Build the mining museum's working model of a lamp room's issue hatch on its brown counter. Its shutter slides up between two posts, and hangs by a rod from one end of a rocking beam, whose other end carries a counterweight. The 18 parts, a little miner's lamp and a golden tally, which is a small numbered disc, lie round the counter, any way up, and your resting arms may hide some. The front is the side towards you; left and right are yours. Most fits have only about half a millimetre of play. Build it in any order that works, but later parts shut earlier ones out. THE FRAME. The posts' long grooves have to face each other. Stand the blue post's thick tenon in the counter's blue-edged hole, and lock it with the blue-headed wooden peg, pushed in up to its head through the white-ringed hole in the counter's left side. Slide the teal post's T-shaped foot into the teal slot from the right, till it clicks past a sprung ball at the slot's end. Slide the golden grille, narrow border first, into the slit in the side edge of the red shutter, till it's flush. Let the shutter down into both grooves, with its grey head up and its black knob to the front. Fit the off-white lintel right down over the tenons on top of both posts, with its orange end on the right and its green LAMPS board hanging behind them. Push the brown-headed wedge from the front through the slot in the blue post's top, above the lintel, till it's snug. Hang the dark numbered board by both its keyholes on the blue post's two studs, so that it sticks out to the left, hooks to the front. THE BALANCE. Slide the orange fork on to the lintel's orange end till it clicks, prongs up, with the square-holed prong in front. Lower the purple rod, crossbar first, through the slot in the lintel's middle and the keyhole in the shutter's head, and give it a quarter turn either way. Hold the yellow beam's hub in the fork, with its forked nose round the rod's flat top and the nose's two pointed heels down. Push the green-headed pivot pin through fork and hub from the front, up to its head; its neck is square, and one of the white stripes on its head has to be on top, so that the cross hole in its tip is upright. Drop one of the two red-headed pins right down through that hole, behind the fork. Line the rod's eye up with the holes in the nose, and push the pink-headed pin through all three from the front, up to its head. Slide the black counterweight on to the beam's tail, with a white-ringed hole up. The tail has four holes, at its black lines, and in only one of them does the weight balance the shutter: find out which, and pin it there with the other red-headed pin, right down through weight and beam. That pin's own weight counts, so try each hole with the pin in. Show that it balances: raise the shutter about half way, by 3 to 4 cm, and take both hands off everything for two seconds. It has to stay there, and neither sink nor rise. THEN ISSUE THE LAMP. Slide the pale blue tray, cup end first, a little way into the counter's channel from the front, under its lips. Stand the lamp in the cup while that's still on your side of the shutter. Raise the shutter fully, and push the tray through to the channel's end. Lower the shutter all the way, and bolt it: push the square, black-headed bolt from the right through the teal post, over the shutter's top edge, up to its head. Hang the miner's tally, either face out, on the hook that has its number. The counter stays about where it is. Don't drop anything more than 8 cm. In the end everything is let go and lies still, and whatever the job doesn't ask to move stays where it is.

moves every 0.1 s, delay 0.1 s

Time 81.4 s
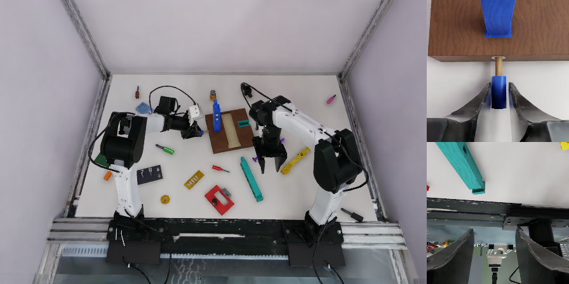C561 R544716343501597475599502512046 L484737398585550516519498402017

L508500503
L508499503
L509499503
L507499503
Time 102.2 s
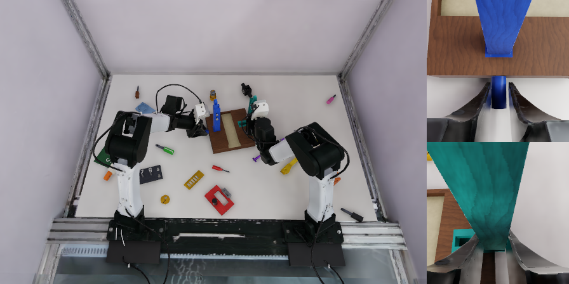C561 R533730410482525595598500519024 L489737399585550516521496402017

R490502497500497502490 L504497501502502499490
R493502498500498502490 L504497501502502499490
R497502499 L504497501502502499490
R499502500 L504497501502502499490
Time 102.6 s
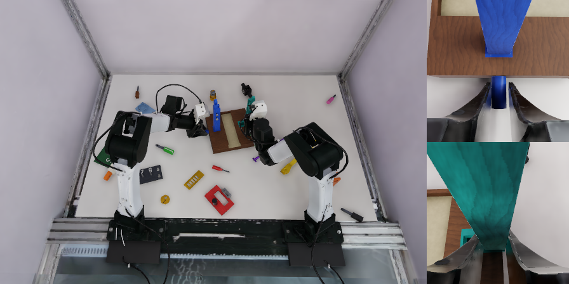C561 R531730409480524595598502520024 L489737399585550516521496402017

R499502500 L504497501502502499490
L504497501502502499490
L504497501502502499490
L504497501502502499490
R498501499 L504497501502502499490
R496501499 L504497501502502499490
R493501498 L504497501502502499490
R491501498499499501490 L504497501502502499490
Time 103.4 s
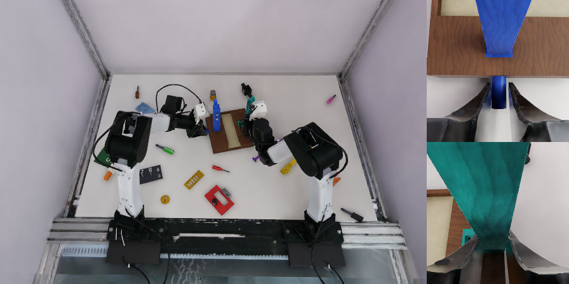C561 R530730409479524595598502521024 L489737399585550516521496402017

R491501498 L504497501502502499490
R494502499498500501490 L504497501502502499490
R495502499 L504497501502502499490
R494502499 L504497501502502499490
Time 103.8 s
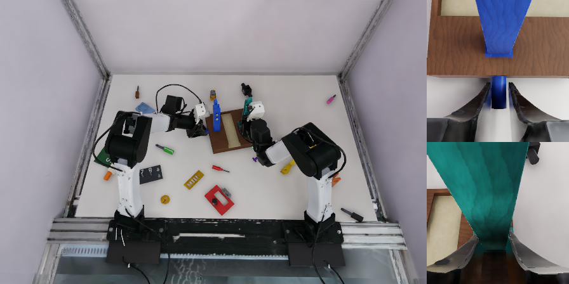C561 R528730408477523595597504522024 L489737399585550516521496402017

R492502498498500501490 L504497501502502499490
R491502498498500502490 L504497501
R490502498498500502490 L504497501502502499490
R489502497498499503490 L504497501502502499490
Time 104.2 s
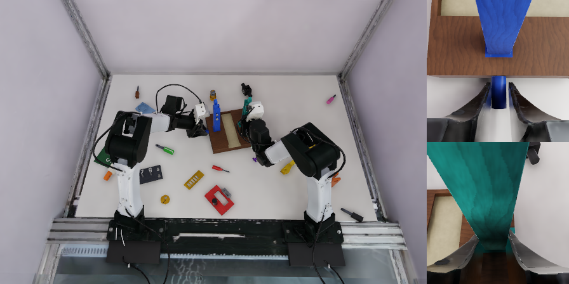C561 R527730408478523595598504521024 L489737399585550516521496402017

R487502497498499503490 L504497501502502499490
R486501497498498504490 L504497501502502499490
R486501497498498503490 L504497502502502499490
R486501497498497504490 L504497501502502499490
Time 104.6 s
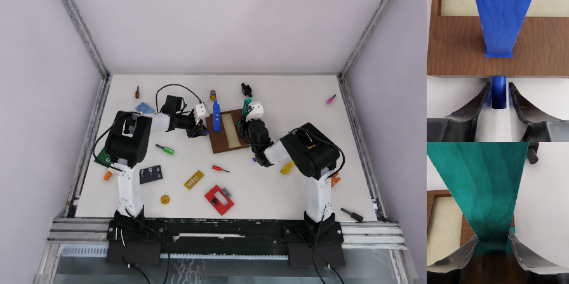C561 R527730408480523595598504520024 L489737399585550516521496402017

R486501497498497504490 L504497501502502499490
R486502497498497504490 L504497501502502499490
R486502497498497504490 L504497501502502499490
R486501497498497504490 L504497501502502499490
R486502497498497503490 L504497502502502499490
R486501497498497503490 L504497501502502499490
R489501498498497503490 L504497501502502499490
R492502498498497503490 L504497501502502499490
R495502499498498503490 L504497501502502499490
R497501500498498503490 L504497501
R500501500498498502490 L504497501502502499490
R503502501498498502490 L504497501502502499490
R503502501498498502490 L504497501502502499490
R499501500498498503490 L504497501502502499490
R500500500500500500490 L504497501502502499490
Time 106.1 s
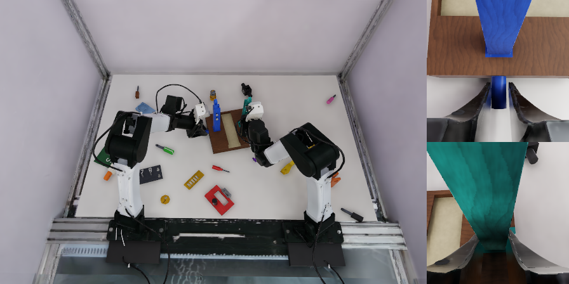C561 R527730408480523595598504520024 L489737399585550516521496402017

L504497501502502499490
L504497502502502499490
L504497501
R501501500499499502490 L504497501502502499490
R502502500497498504490 L504497501
R499501499497498504490 L504497501502502499490
R496501498497497504490 L504497501502502499490
R496501498497497504490 L504497501502502499490
R494501497497497505490 L504497501502502499490
R492501497497496505490 L504497501502502499490
R491501496497496505490 L504497501502502499490
R489501496497495506490 L504497501502502499490
R487500496497495506490 L504497501502502499490
R485500495497495506490 L504497501502502499490
R484500495497494507490 L504497501
R482500494497494507490 L504497501
R480500494497494507490 L504497501502502499490
R479500493497493508490 L504497501502502499490
R477499493497493508490 L504497501502502499490
R475499493497493508490 L504497501502502499490
R475499493497493508490 L504497501502502499490
R475499493497493508490 L504497501502502499490
R475499493497493508490 L504497501502502499490
R475499493497492508490 L504497501502502499490
R475499493497493508490 L504497501502502499490
R475499493497493508490 L504497501502502499490
R475499493497492508490 L504497501502502499490
R475499493497492508490 L504497501502502499490
R478499494497493508490 L504497501502502499490
R481500494497494508490 L504497501502502499490
R484500495497494507490 L504497501502502499490
R487500496497495507490 L504497501
R489500497497496507490 L504497501502502499490
R492501497497496506490 L504497502502502499490
R495501498497497506490 L504497502502502499490
R498501499498497506490 L504497501502502499490
R500502499498498505490 L504497501502502499490
R503502500498498505490 L504497501
R499502499498498505490 L504497501502502499490
R496501498498497506490 L504497501502502499490
R496501498497497506490 L504497502502502499490
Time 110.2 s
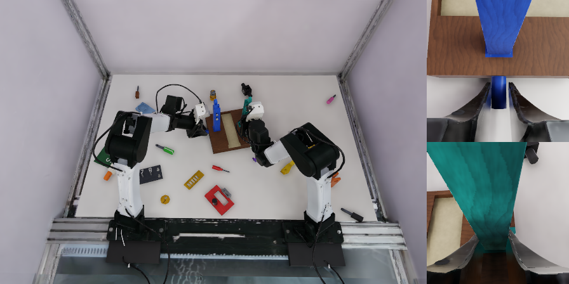C561 R527730408480523595598505520024 L489737399585550516521496402017

R495501497497497506490 L504497501
R493501497497496506490 L504497501502502499490
R491501496497496507490 L504497501502502499490
R490501496497495507490 L504497501502502499490
R488500496497495507490 L504497501502502499490
R487500495497495508490 L504497501
R485500495497494508490 L504497501502502499490
R483500494497494508490 L504497501502502499490
R482500494497493509490 L504497501502502499490
R480499493497493509490 L504497501502502499490
R479499493497493509490 L504497501502502499490
R477499493497492510490 L504497501502502499490
R475499492497492510490 L504497501502502499490
R473498492497491510490 L504497501502502499490
R472498491497491511490 L504497501
R470498491497491511490 L504497502502502499490
R470498491497491511490 L504497501502502499490
R471498491497491511490 L504497501502502499490
R471498491497491511490 L504497501502502499490
R470498491497491511490 L504497501
R471498491497491511490 L504497501502502499490
R471498491497491511490 L504497501502502499490
R470498491497491511490 L504497501502502499490
R471498491497491511490 L504497501502502499490
R474498492497491510490 L504497501502502499490
R476499493497492510490 L504497501502502499490
R479499493497493510490 L504497501502502499490
R482499494497493509490 L504497501502502499490
R485500495497494509490 L504497501502502499490
R487500496497495509490 L504497501502502499490
R490500496497495508490 L504497501502502499490
R493501497497496508490 L504497501502502499490
R496501498497497508490 L504497501502502499490
R498501499497497507490 L504497501502502499490
R501501500497498507490 L504497501502502499490
R502502500497498507490 L504497501502502499490
R500500500500500500490 L504497501502502499490
R500500500 L504497501502502499490
L504497501502502499490
R502500501 L504497502502502499490
R499499500 L504497501502502499490
R496499498500499501490 L504497501502502499490
R496499498 L504497501502502499490
R494498497500498501490 L504497501502502499490
R491498497500497501490 L504497501502502499490
R489497496500496502490 L504497501502502499490
R487497495500495502490 L504497501502502499490
R484496494501494502490 L504497501502502499490
R482495493501493502490 L504497501502502499490
R479495492501492503490 L504497501502502499490
R477494491501492503490 L504497501502502499490
R475494491501491503490 L504497501502502499490
R473493490501490504490 L504497501502502499490
R473493490501490504490 L504497501502502499490
R473493490501490504490 L504497501502502499490
R500500500500500500490 L504497501502502499490
L504497501502502499490
L504497501502502499490
L504497502502502499490
R495499498500498501490 L504497501502502499490
R493499497 L504497501502502499490
R490498497500497502490 L504497501502502499490
R487497496500496503490 L504497501502502499490
R484496495500495503490 L504497501
R482495494500494504490 L504497501502502499490
R479495494500493504490 L504497501502502499490
R477494493501492505490 L504497501502502499490
R474493492501491506490 L504497501502502499490
R471493492501490506490 L504497501502502499490
R471493492501490506490 L504497501502502499490
R469492491501489507490 L504497501502502499490
R466491490501488507490 L504497501502502499490
R466491490501488507490 L504497501502502499490
R466491490501488507490 L504497501502502499490
R467491490501488507490 L504497501502502499490
R466491490501488507490 L504497501502502499490
R467491490501488507490 L504497501502502499490
R467491490501488507490 L504497501502502499490
R467491490501488507490 L504497501502502499490
R467491490501488507490 L504497501502502499490
R467491490501488507490 L504497501502502499490
R467491491501489507490 L504497501502502499490
R467491491501489507490 L504497501502502499490
R466491491501489506490 L504497501502502499490
R464491491501489506490 L504497501502502499490
R464491491501489506490 L504497501502502499490
R465491491501489507490 L504497501502502499490
R466491492501489507490 L504497501502502499490
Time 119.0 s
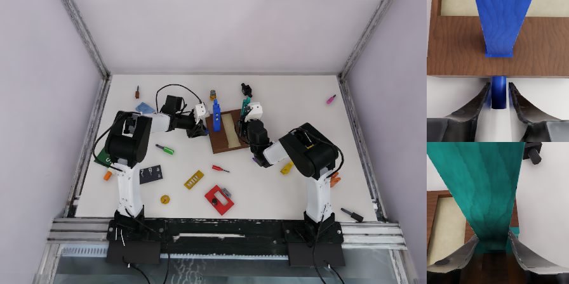C561 R525730408479522595598504521024 L489737399585550516521496402017

R468491492501489507490 L504497501502502499490
R469491492501489507490 L504497501502502499490
R470491492501489507490 L504497501502502499490
R470491492501489507490 L504497501502502499490
R470491492501489507490 L504497501502502499490
R476492494501492505523 L504497501502502499490
R481494495500494504523 L504497501502502499490
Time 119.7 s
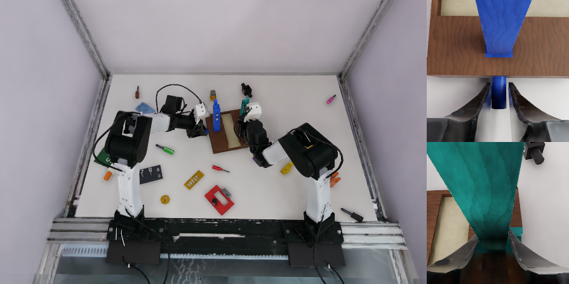C561 R525730408479522595598504521024 L489737399585550516521496402017

R485495496500495503522 L504497501502502499490
R498498500500499500500 L504497501502502499490
R501499501500500499500 L504497501
R504500501500501499500 L504497501502502499490
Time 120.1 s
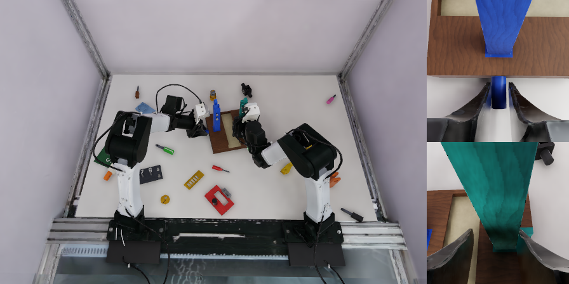C561 R522730407475522595597506524047 L489737399585550516521496402017

R507501502500502498500 L504497501502502499490
R510502502500503498500 L504497501
R511502503500504497500 L504497501502502499490
R510502503500503497500 L504497502502502499490
R510502503500503497500 L504497501502502499490
R510502503500503497500 L504497501502502499490
R510502503500503497500 L504497501502502499490
R510502503500503497500 L504497501502502499490
R510502502500503497500 L504497501502502499490
R510502502500503497500 L504497501502502499490
R509502502500503498500 L504497501502502499490
R507502501500503498500 L504497501502502499490
R506502500 L504497501502502499490
R506503500 L504497501502502499490
R506503500 L504497501502502499490
R505503500 L504497501502502499490
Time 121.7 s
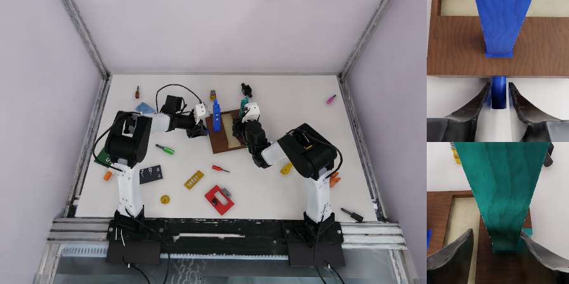C561 R522729407476521595597506524047 L489737399585550516521496402017

R505503500 L504497501502502499490
R504503499 L504497501502502499490
R503503499 L504497501502502499490
R502503499 L504497501502502499490
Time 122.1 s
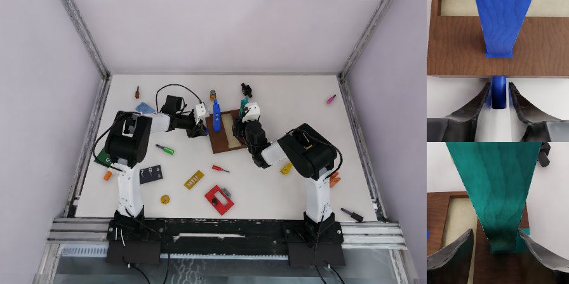C561 R523729407477521595597505522047 L489737399585550516521496402017

R502503499 L504497501502502499490
R501503499 L504497501502502499490
R501503499 L504497501502502499490
R501503499 L504497501502502499490
R501503499 L504497501502502499490
R501503499 L504497501502502499490
R500502499 L504497501502502499490
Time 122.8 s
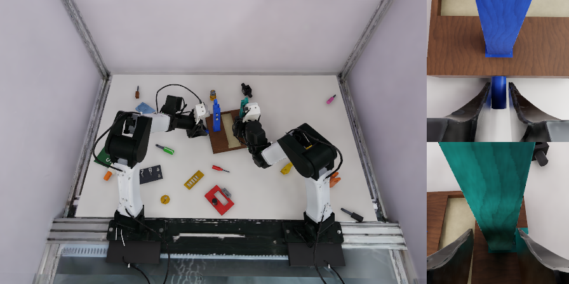C561 R523730407478521595598505522047 L489737399585550516521496402017

L504497501502502499490
L504497501502502499490
L502499501501501500523
L500501500499500500523
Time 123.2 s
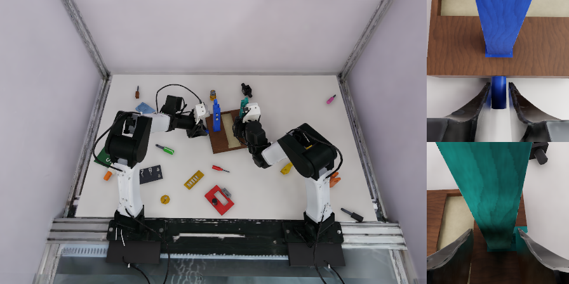C561 R523730407478522595598505522047 L489737399585550516521496402017

L500501500499500500521
L496502500
L494502500
L494502500
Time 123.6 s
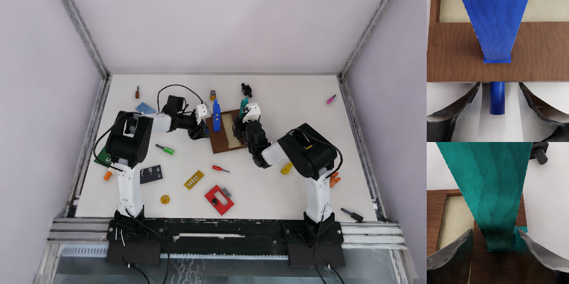C561 R523730407478522595598505522047 L491737399585550516519498402038

L494502500
L495502500
L495502500
L495501499
L496500499
L498500499
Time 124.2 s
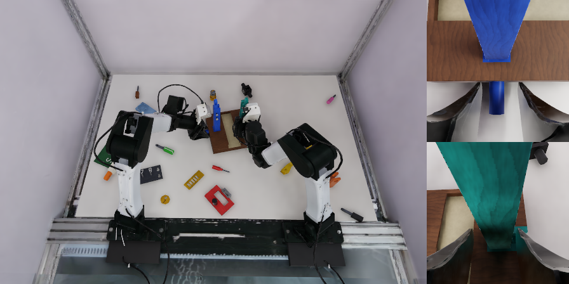C561 R523730407478522595598505522047 L491737398585550515520496402038

hold
hold
hold
hold
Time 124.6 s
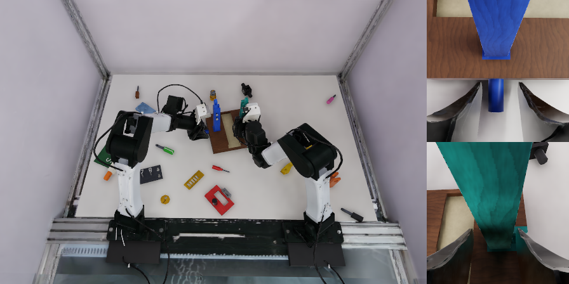C561 R523730407478522595598505522047 L490738398585551515520495402038

L501498500
hold
L501498500
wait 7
R503497493498500499500 L493495496498500501500
R505495486497501498500 L485491492496500501500
R508491475495501499500 L478479495497497501500
R509480469495502501500 L473464500500494500500
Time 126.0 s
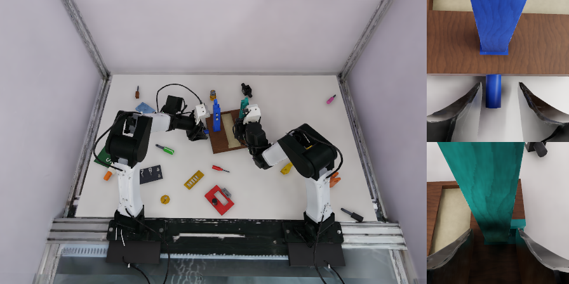C561 R525733405478526594598503522047 L488738397584552513521491403038

R508474468495502503500 L475454504504493499500
R500478473493502506500 L479449503505492498500
R493487477490502508500 L480452499503490498500
R488496478487501508500 L480456496500487498500
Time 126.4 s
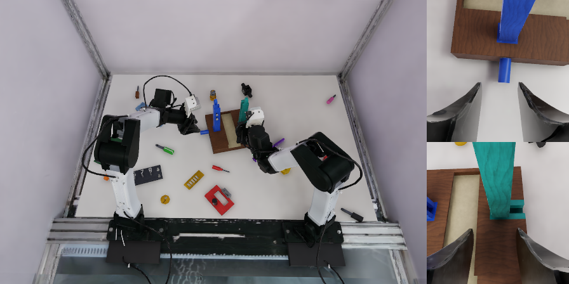C561 R525727396476530592597507523047 L481725400584550522528495404038

R491500483489501506500 L484471493498489499500
R488498487489502507500 L482474491498487499500
R483494490489502509500 L480476490497486499500
R476492489488501511500 L476472490497483498500
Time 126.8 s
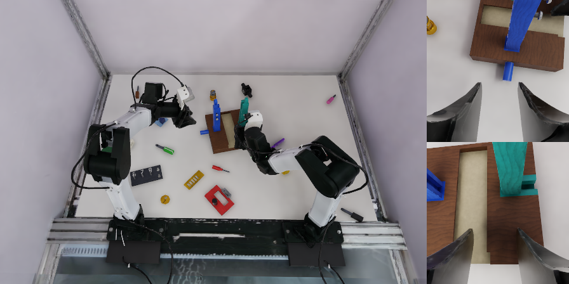C561 R523731390476541588597513521047 L477712400584545530536496407038

R478487493492501510500 L479475494499485499500
R480487491491502510512 L478474493500484498500
R481487489489503510512 L478475491499484498500
R478487486487503510509 L475473490499482497500
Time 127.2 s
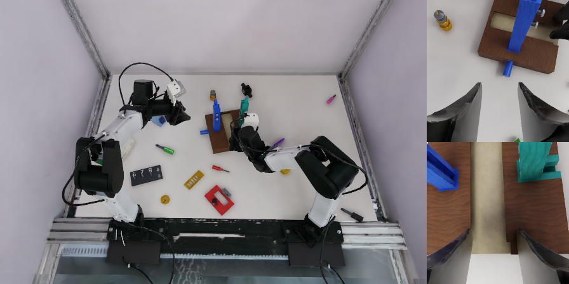C561 R517732387474549583596521518054 L472701397582542540546495411038

R483489488489502508500 L479477494500484498500
R484490485488503508500 L479476491501483497500
R486490483487504508500 L479478489500483496500
R482487481486504508500 L475475487500481494500
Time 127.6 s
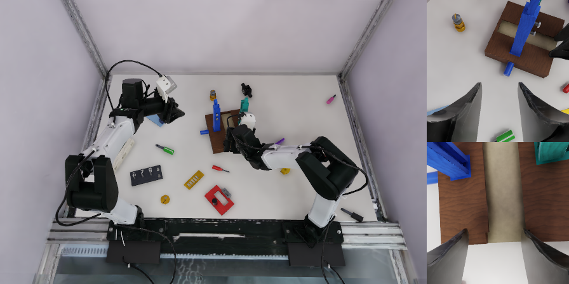C561 R513733382472558577595528513058 L467691394578538550556495417038

R484484487490504508500 L478478492501484496500
R486484484489505507500 L478477490502483495500
R488484482487506507500 L479479488502483494500
R486482479486506507500 L477478485502481492500
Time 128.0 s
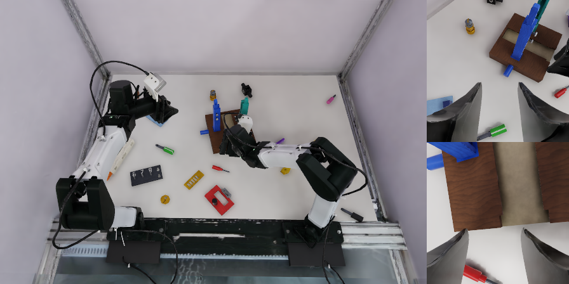C561 R509734377472566570594533506058 L462681390573532560565493424038

R484479475485507507500 L475471483504480491500
R486479473483509507500 L475468482506481491500
R489480474484509506500 L478475483505482492500
R491479470482511505500 L479481485505484493500
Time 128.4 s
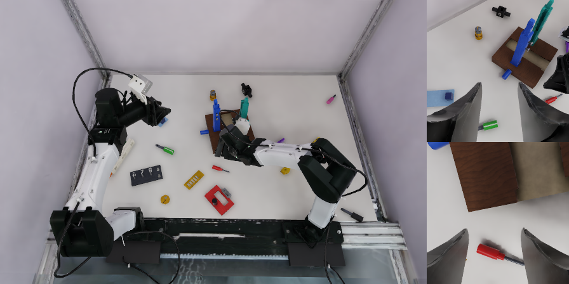C561 R504732370472575560593537496058 L456670382567522571574491433038

R493478466480513503500 L481486486504485493500
R493476462478514502500 L484495494502488495500
R493475460477516501500 L488501500501491497500
R497478460476517499500 L491507506499493499500
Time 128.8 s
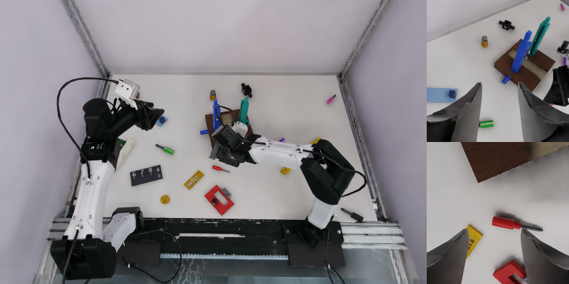C561 R500728362475584548590538481058 L452663376562514578579490439038

R500481460475518496500 L492510508498493499500
R500486463475519494500 L492510508499493500500
R499491465475519491500 L492510508499494500500
R495499470475518489500 L493509507499495500500
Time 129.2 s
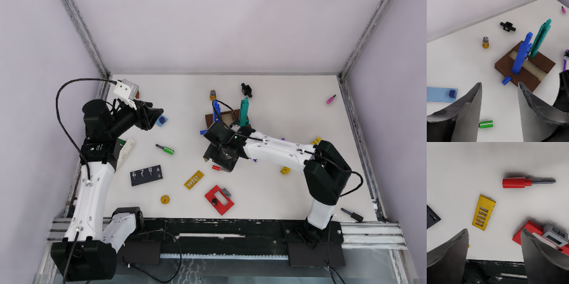C561 R496721353480592534586534461058 L452663376560514579580489441038

R491503475476518489500 L495503505500497500500
R487510487479517490500 L497500504
R488515494482515490500 L499499502
R490516498485512491500
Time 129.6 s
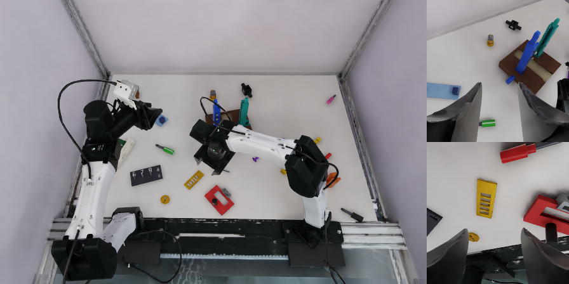C561 R488724350490598516580517442058 L450665378557514581582489444038

R493513499488510492500
R500505497491507494500
R501502497494505495500
R502501498495504496500
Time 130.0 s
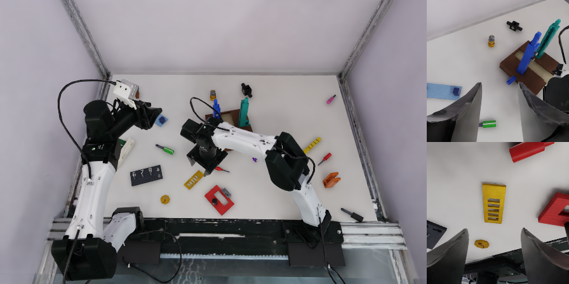C561 R483729351494599509577511437058 L450665378557514581582489444038

R500502500495504496500
R500505500495504496500
R501504500496504496500
R502503500496504496500
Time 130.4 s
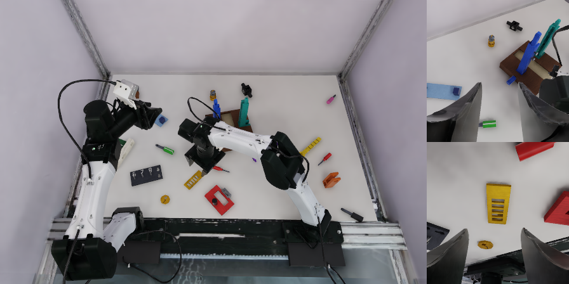C561 R481731352495600507575508435058 L450665378557514581582489444038

R502502501496504496500
R502501501497503496500
R505500500497503496500
R507499499497503496500
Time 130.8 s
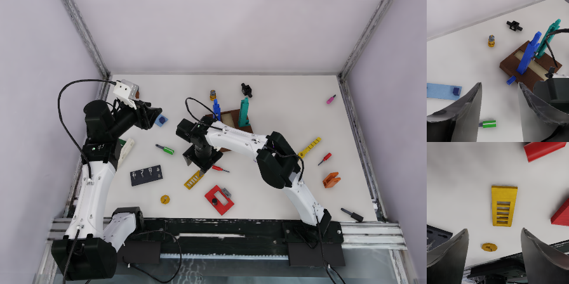C561 R479732352495600506575508434058 L450665378557514581582489444038

R508497498497503496500
R507496498498502497500
R508497498498502497500
R508497498498502497500
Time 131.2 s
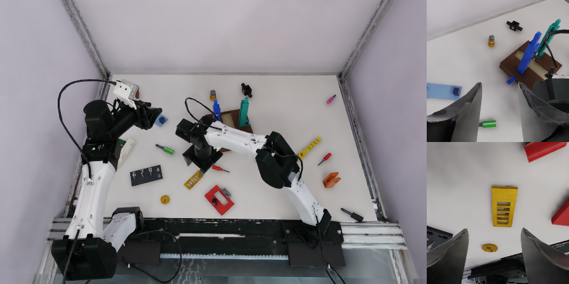C561 R479733352496600505574507433058 L450665378557514581582489444038

R507497499498502497500
R506497500498502498500
R503498501
R502500500
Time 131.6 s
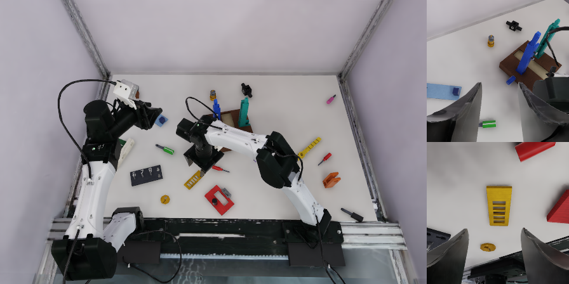C561 R481732352498600504573504432058 L450665378557514581582489444038

hold
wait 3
R499510500
R499517500500499500500
R500522500
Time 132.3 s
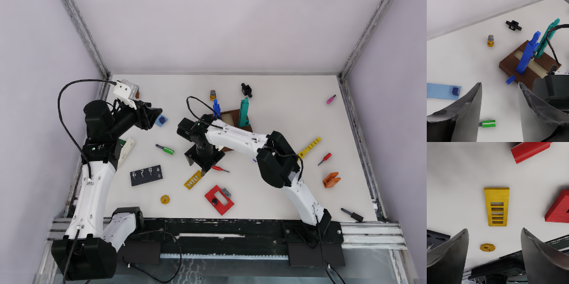C561 R481732352498600503573503432058 L450665378557514581582489444038

R501521499
R502520498
R501517498
R501517498501498499500
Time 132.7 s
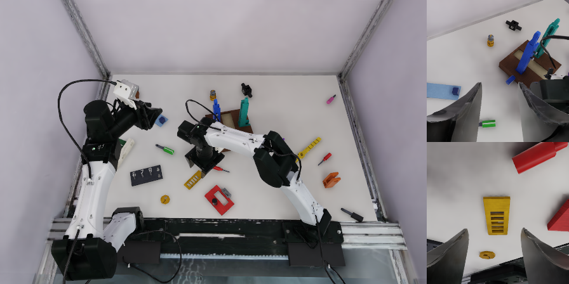C561 R481736352499600503573503432058 L450665378557514581582489444038

R501517497
R501516497
R502517497
R502516497
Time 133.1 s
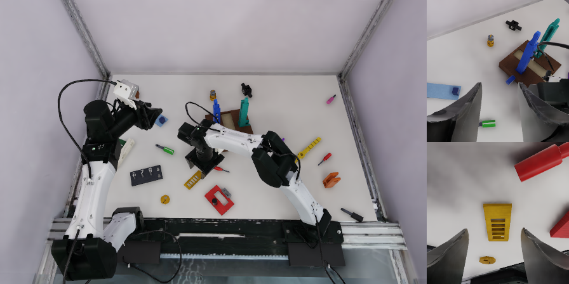C561 R481739352499600503573503432058 L450665378557514581582489444038

R502514497
R502511497
R503509497
R503508498
